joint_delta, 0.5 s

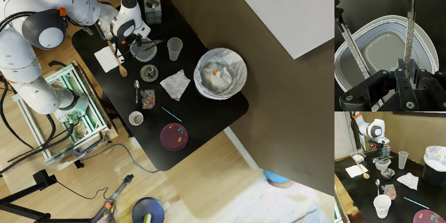R joints 12 29 2 -124 -2 152 37, 539 145 103, -1 1 -100, 37 93 0, 14. Camera 383 -440 1104, 8 10 -99, 86 -52 2

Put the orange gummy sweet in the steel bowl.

R506495496497499501503520
